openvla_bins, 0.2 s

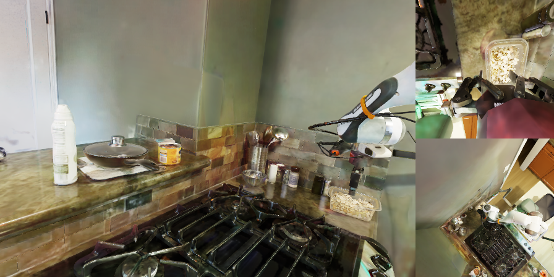R 575 206 883, -2 96 28, 63 -20 75, 75. Camera 436, 9 -98 -20

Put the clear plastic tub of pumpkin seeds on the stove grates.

127 136 129 128 123 128 117
